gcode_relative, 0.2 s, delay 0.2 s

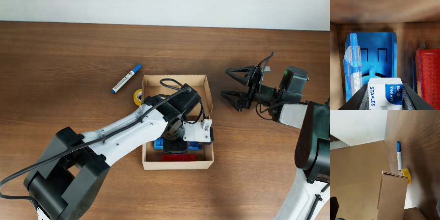R 473 -187 90, 40 91 -14, -21 -5 -98, 98. L 295 -55 46, 2 -31 -95, -100 -3 -1, 30. Camera 58 6 811, 40 -1 -91, 3 -100 2

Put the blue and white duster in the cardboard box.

T1 G91 G1 X0.0 Y0.0 Z0.0 A0.0 B0.0 C0.0 S98.2
T2 G91 G1 X0.0 Y0.0 Z0.0 A0.0 B0.0 C0.0 S40.7
